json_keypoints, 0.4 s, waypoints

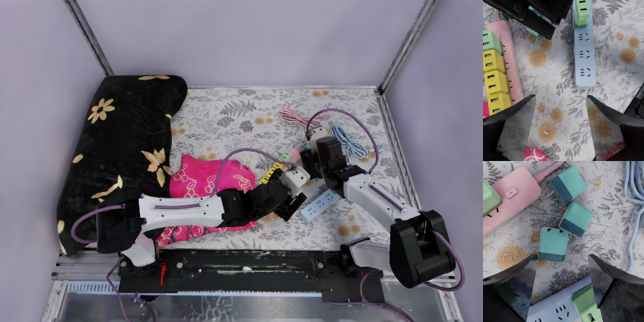R 315 -236 90, 73 4 -68, 25 -94 22, 62. L 170 -122 159, 54 -69 -48, -79 -61 -1, 61. Camera -181 3 952, 51 2 -86, 1 -100 -2
{"right": {"points": [227.3, -240.5, 171.7, 305.0, -197.6, 81.1, 325.9, -274.7, 99.6]}, "left": {"points": [105.7, -38.3, 216.4, 137.8, -146.3, 158.4, 202.4, -96.9, 159.2]}}

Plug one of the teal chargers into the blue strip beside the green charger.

{"right": {"points": [234.8, -241.7, 173.0, 307.2, -199.0, 78.8, 326.6, -273.7, 92.6]}, "left": {"points": [105.5, -38.0, 216.1, 137.2, -146.1, 157.8, 202.5, -96.2, 158.6]}}
